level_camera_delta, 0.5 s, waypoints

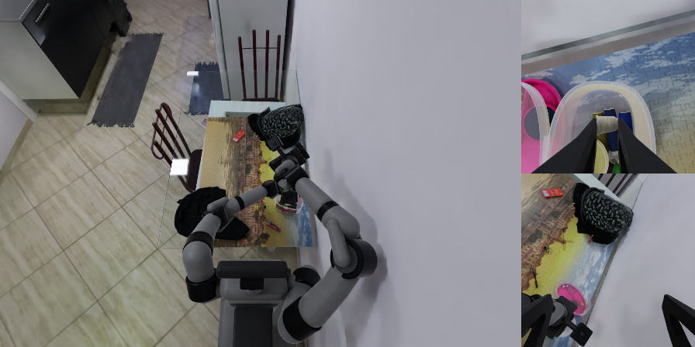R 103 868 594, 1 60 80, 80 -49 35, 89. L 176 1283 581, 50 85 -15, -25 -2 -97, 16. Camera 1352, 0 86 51, 100 0 0

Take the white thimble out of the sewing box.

R500500500500500500500 L478470510502500501498
